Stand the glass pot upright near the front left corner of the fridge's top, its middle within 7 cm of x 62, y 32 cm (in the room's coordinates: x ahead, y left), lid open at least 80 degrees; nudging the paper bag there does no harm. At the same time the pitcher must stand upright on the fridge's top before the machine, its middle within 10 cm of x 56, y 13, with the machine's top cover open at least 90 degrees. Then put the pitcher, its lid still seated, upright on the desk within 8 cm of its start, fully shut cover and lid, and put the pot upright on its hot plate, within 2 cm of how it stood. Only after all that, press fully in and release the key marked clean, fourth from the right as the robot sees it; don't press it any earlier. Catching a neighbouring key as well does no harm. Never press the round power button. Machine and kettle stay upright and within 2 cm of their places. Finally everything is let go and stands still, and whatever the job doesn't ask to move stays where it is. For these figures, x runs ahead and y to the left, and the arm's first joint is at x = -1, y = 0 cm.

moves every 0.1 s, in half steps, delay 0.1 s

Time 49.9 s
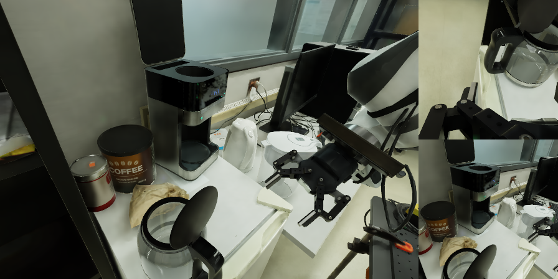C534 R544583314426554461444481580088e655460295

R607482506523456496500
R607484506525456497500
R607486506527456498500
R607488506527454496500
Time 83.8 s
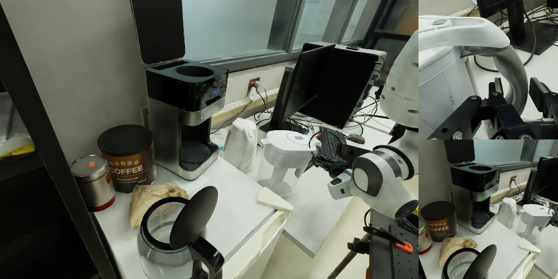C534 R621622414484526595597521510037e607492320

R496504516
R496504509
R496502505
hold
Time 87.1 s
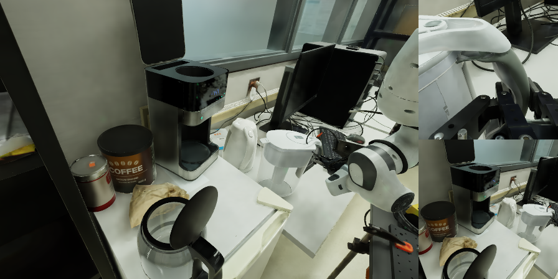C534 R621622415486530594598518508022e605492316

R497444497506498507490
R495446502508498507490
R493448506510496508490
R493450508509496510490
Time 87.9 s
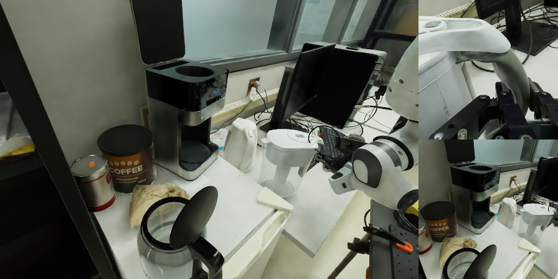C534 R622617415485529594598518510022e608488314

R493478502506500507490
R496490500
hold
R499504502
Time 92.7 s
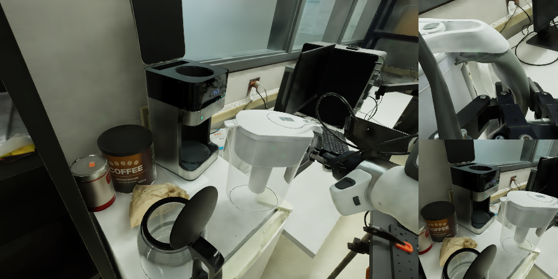C534 R577578361485530594597523508023e656460298

R420518462510492497490
R431526473507492498490
R439530480506492500490
R448530486504494501490
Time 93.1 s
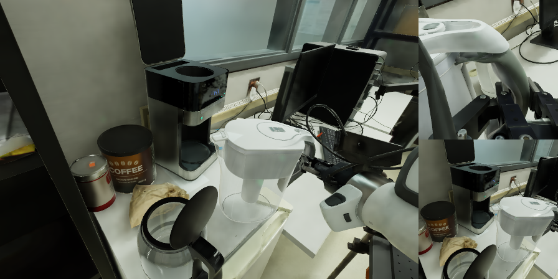C534 R571583356485528595598520509023e645461291

R453524488504494501490
R457518490503494503490
R459514490503492503490
R461514489501492503490
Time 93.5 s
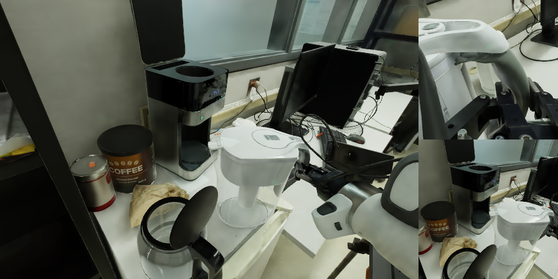C534 R570586356486527595597520509023e638463288

R464518488502492501490
R468520489500492500490
R468524489501492498490
R470524488499492497490
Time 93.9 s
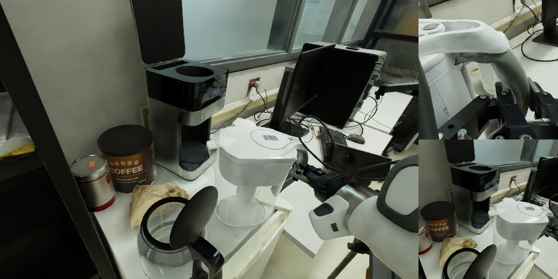C534 R569587356485526595597522509023e636464287

R470524488499492497490
R473524487499492497490
R473524487497492497490
R473522487497492497490
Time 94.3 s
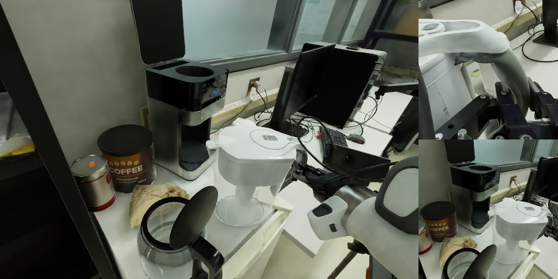C534 R568587356485525596597522509023e635465286

R475522488497492497490
R477520489500492496490
R484504498503494499490
R486498499
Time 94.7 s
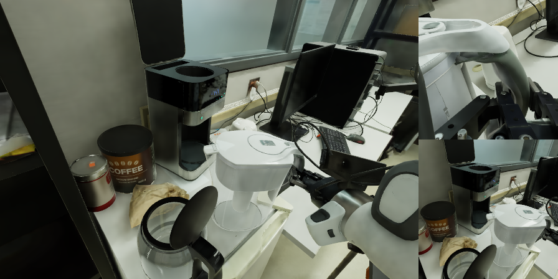C534 R567590355484527595597522510023e633465285

R490498498
R494498498
R497498497
hold
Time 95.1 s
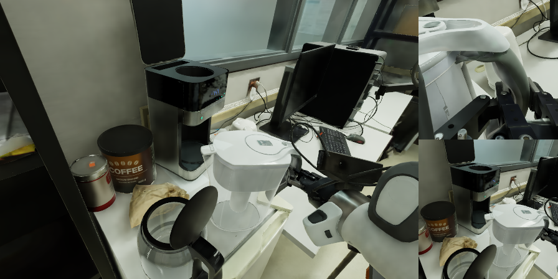C534 R565590355482526595597522512023e632466285

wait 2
R503498499
R503498497
R503498497
R503498497
R503498497
R503498497
R504498500
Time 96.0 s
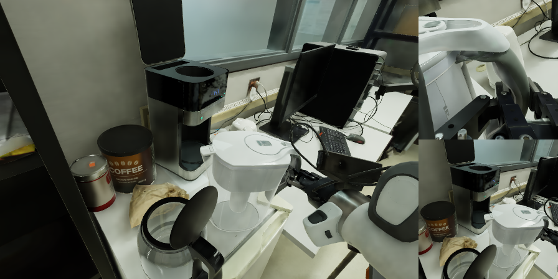C534 R565590355482526595597521513023e632466285

R504498500
R506498500
R506498502
R506498502
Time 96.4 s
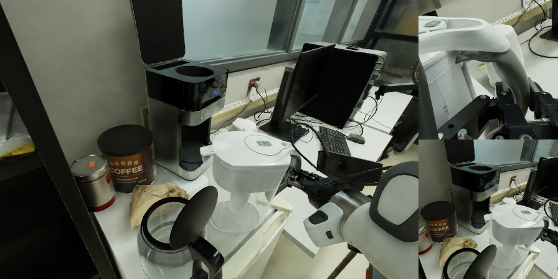C534 R565590354482527595597521513023e632466285

R505498504
R503498503
R503498503
R503498503500502500514
R503498503500502500514
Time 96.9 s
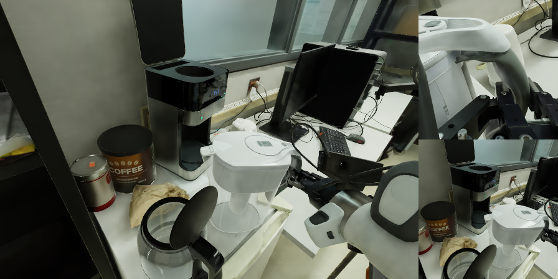C534 R565590354481527594597521513023e633465285

R503498503500502500514
R505502504501502498506
R507508503
R508512501
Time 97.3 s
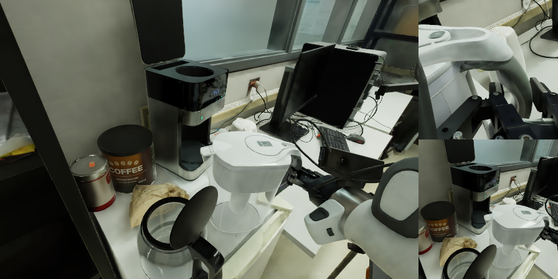C534 R564588355482527595597523512036e634465286

R506512500
R502510501
R500508500
R498506499
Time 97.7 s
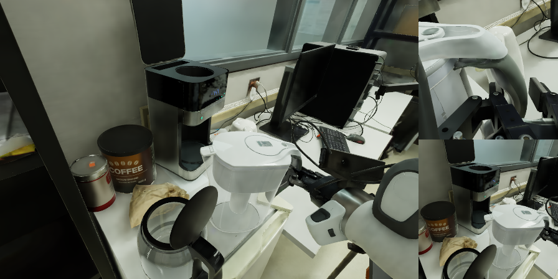C534 R566589355482527595597521512036e634465286

R496504499
R494502498
R494500498
R494500498
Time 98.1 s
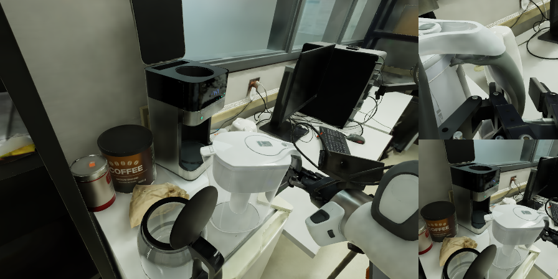C534 R566590355482527595597520512036e633466285

R494500498
hold
hold
hold
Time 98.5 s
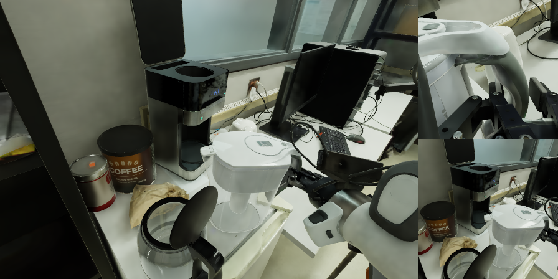C534 R565590355482526595597520512036e632466285

hold
hold
R502500501500500500464
R502500501500500500464
R502500501500500500467
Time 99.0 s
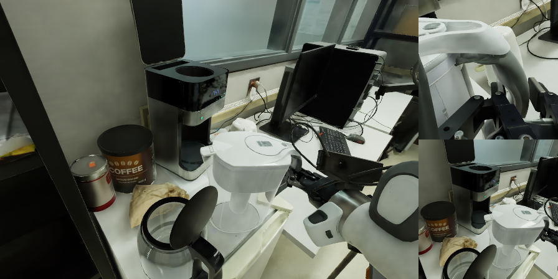C534 R565590355482526595597520512028e632466285

R502500501500500500477
R502500501499500502478
R502500501499500502478
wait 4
R502488501
R502474501
R509444506499498502490
R516416513499496502490
R535406531499498502490
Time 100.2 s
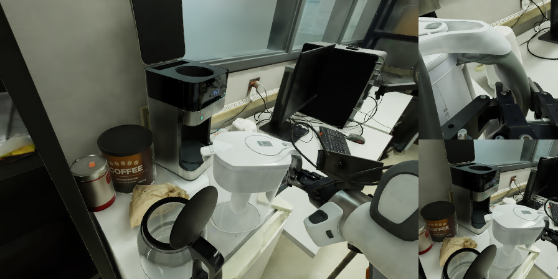C534 R565589355483527595597519513023e634465286

R552400548500502506490
R544410545503502510490
R552424555504508512490
R555438558504510512490
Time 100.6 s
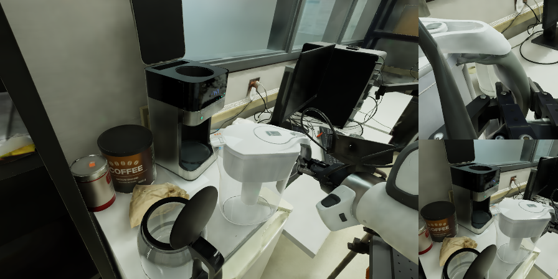C534 R573583360485530594598516511023e645461292

R550446558506512511490
R554450564508514512490
R555450569508514512490
R549450567508514512490
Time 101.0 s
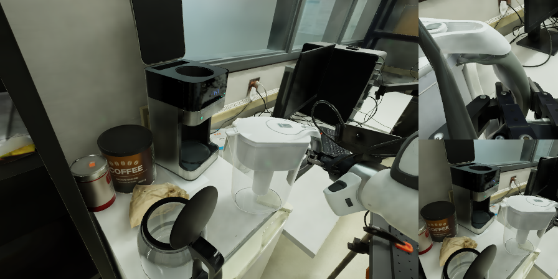C534 R585583368493531595599515503023e652460297

R549450571509514514490
R551448572509514514490
R548448570509514514490
R551452572509514514490
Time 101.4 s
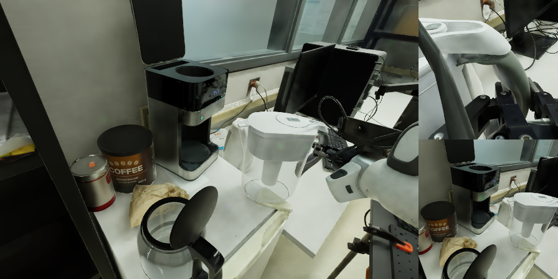C534 R593583376500531595599514496023e655460299

R553456572510514513490
R548458568510512513490
R548466570510510513490
R547472572509510514490
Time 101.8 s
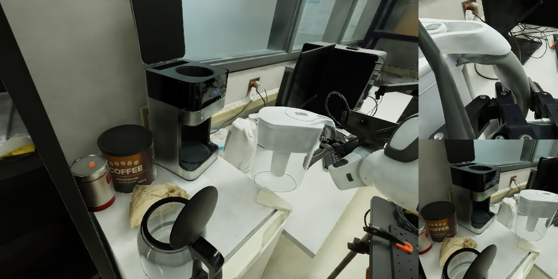C534 R604584384507530595598514488023e657460302

R542478568509508514490
R540494567509504516490
R535510570511500517490
R523512561511498515490
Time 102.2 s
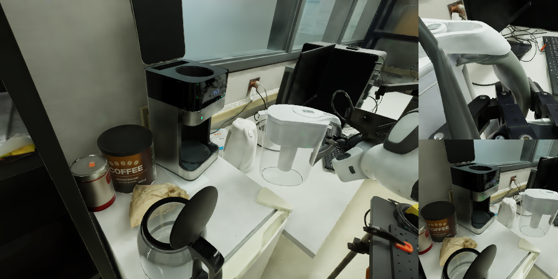C534 R614586392511531594598514484023e657461303

R513528559512494513490
R501540556512490513490
R493544557512488513490
R490552563513486511490
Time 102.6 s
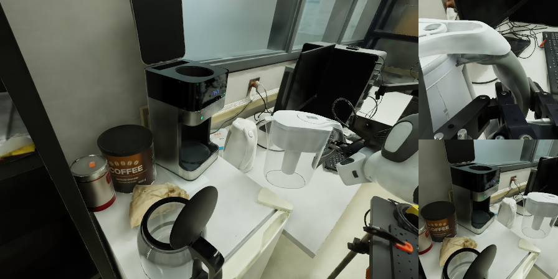C534 R620595396508531595598516487023e644464304

R489560567513484511490e337570516
R486560563511484511490e352576521
R489568562508484512490
R490566558508486512490
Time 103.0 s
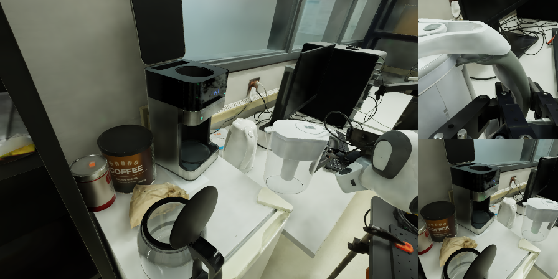C534 R623606401501530595599515494023e624472305

R487560555508486514490
R484538547508490514490
R481526542509492514490
R481516538509494514490
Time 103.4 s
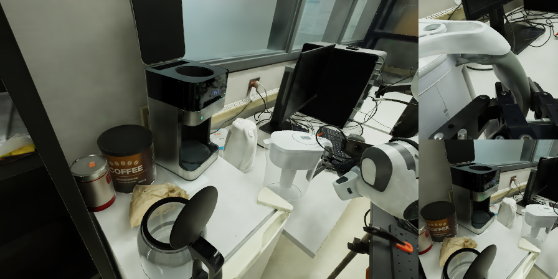C534 R624616404497531595599514498023e611482308

R480510535511494517490
R483506532511494517490
R483504528509496514490
R482506523506496513490
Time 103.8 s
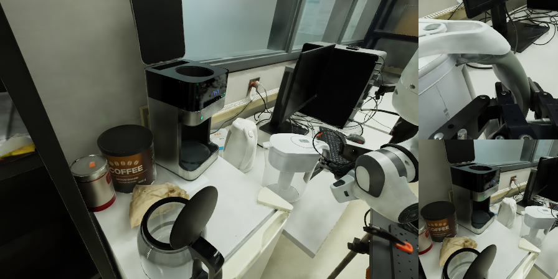C534 R624620406495529595599516500023e606488310

R479508520505496510490
R478508517505496510490
R477510515503496508490
R478512513503496508490
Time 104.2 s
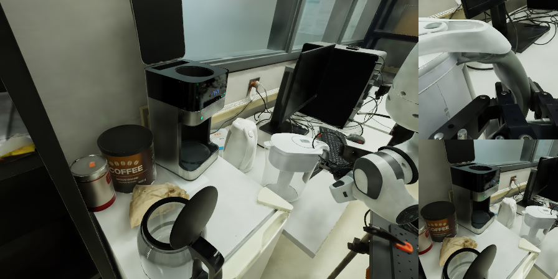C534 R625621407495528596598518500023e604491311

R477508510503496508490
R477506510504496506490
R476506508502496505490
R476504508502496505490
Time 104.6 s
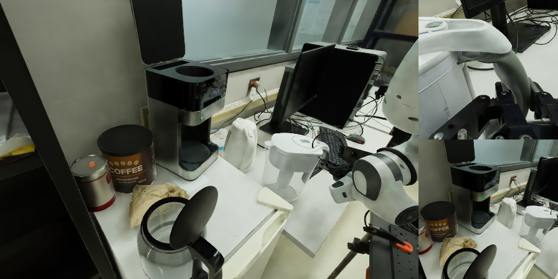C534 R625622408494528596598518500023e603492312

R476504508502496505490
R480502507502496505490
R487500506
R496500505
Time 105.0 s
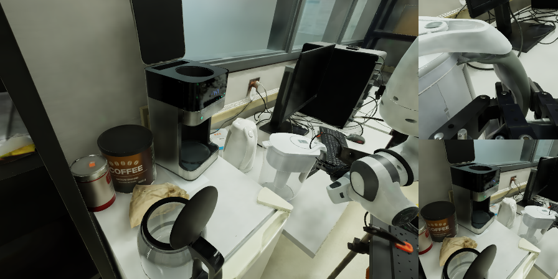C534 R622622408493527596598520502023e603493312

hold
hold
hold
hold
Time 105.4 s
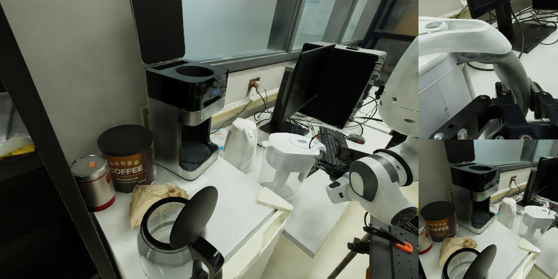C534 R622622409492526596598520503023e603493312

hold
hold
hold
hold
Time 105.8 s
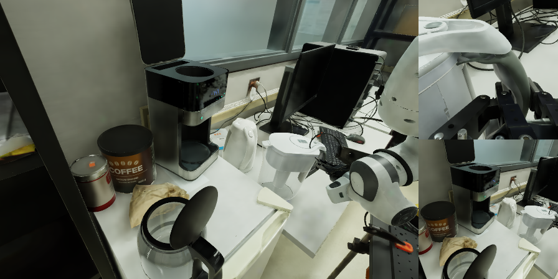C534 R622622409492527596598520503023e603493313

hold
R500498500500500500518
R500498500500500500518
R500498500500500500518
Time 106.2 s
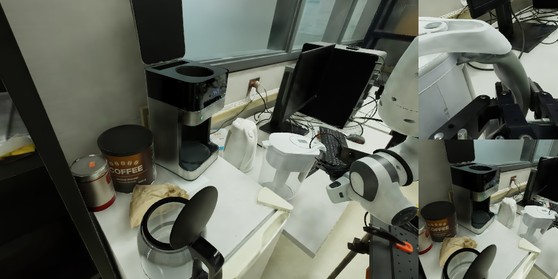C534 R621622409491526596597523503031e603493313

R507502494498502495509
R507502492498500493500
R507502492498500493500
R505502493498500493500
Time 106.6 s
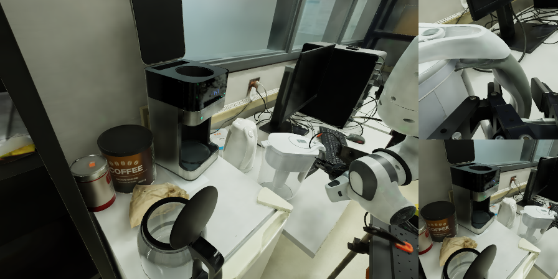C534 R621622409491526596597523502040e603493313

R505502493498500493500
R505502493498500495500
R505502493
R504500495
R505494483
